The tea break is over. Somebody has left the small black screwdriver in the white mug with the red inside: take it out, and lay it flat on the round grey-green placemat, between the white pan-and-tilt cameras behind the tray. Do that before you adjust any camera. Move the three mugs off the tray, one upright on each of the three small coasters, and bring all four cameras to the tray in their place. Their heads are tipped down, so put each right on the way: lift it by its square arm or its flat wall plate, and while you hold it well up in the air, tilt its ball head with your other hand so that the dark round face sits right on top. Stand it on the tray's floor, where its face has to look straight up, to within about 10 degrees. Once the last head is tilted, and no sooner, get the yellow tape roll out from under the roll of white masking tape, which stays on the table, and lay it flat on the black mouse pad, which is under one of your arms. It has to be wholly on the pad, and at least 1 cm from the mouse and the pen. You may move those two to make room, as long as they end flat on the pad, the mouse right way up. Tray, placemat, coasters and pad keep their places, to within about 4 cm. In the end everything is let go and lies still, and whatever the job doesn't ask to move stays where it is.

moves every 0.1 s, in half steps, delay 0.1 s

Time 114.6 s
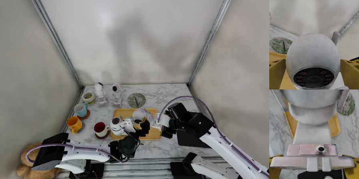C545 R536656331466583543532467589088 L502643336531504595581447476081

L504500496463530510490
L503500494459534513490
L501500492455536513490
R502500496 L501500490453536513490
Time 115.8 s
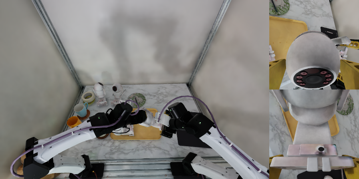C545 R536656332466583544533466588088 L501642338559563550579442480081

R502500496 L503502490461540514490
R502500496 L503502490463540512490
R502500496 L503502492463542512490
R502500496 L503502492463540512490
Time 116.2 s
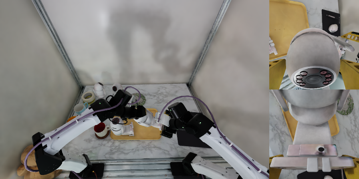C545 R536656332466583544533466588088 L501641339561575524579441482081

L501502492463540512490
L501504492477532509490
L499506492489522505490
L497506494500512502490
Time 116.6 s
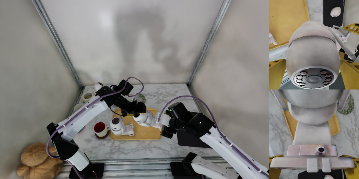C545 R537656331466584543533467589088 L502641339560580500579441481081

L498502496502508502490
R498498504
R498498504
R501498506 L500500504
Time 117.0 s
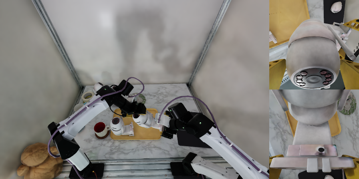C545 R536656330466584542531468589088 L501641337559581497579442479081

R501498506 L503500506
R501498506 L503500506
R501498506 L503500506
R501498506 L503500506
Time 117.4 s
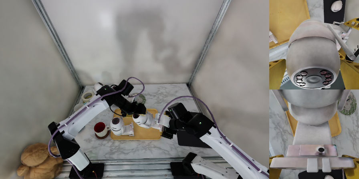C545 R536656330466584542531468590088 L501641337559581496578442478081

R501498506 L503500506
R501498506 L501500506
R501498506 L501500506
R501498506 L501500506
R501498506 L500500504502498500514
R498498504 L500500504502498500512
R498498504 L500500504502498500511
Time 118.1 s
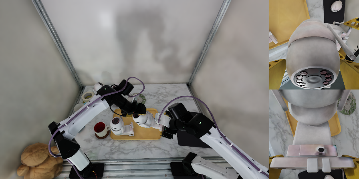C545 R536656331466584542531467589088 L502641338559581497578442477086

R498498504
R498498504 L498502496
R498498504 L495502494
R498498504 L481482494
R498498504 L471468495
R498498504 L463456494
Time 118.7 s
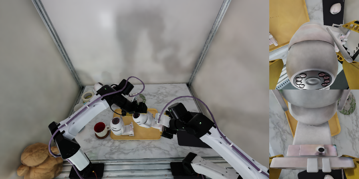C545 R536656331466584543531467589088 L502640339559580499578442477091

L463460490
L466476482492504505500
L473490479491506505500
L477494478491506505500
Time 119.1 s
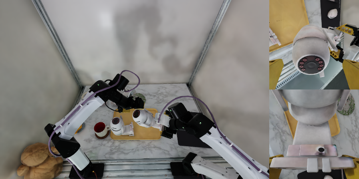C545 R536656331466583543531467589088 L497632341561580503578441478091

L481494478491508505500
L482490480492508503500
L482488480492508501500
L482488480492506501500
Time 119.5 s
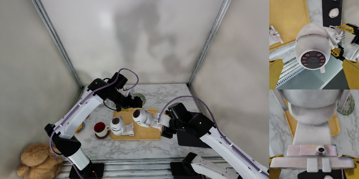C545 R536656331466583543532467589088 L495631341559581502579443478091

L484488480492508501500
L488494479492508501500
L492498479492508501500
L494502479492508501500
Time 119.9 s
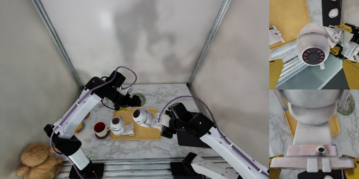C545 R536656331466583543532467589088 L494629341559580502579442478091

L496502480492506501500
L496502482494506501500
L496502482494506501500
L496500484494506501500
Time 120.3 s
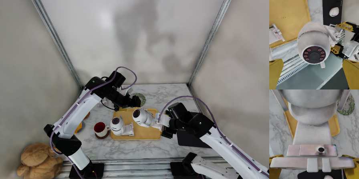C545 R536656331466583543532467589088 L493629340559581501579443478091

L499500488496504500500
L499500492
hold
hold
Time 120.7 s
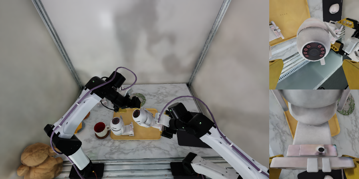C545 R536656331466583543532467589088 L493629339559581498579442478091

hold
R501522506496494502490 L476504517
R501544512493488507490 L452508536
R500566514489482511490 L431510550502498502500
R492552505491480509490 L450510536
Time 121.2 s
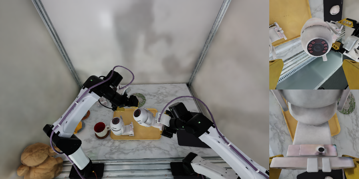C545 R538660333466584543533468589088 L488629342559581499579442479091

R480542504492474515490 L457524529509498505500
R475534507494472521490 L457536531515494508500
R475544511493470525490 L444546542521488512500
R478536502492474521490 L452522542525488509500
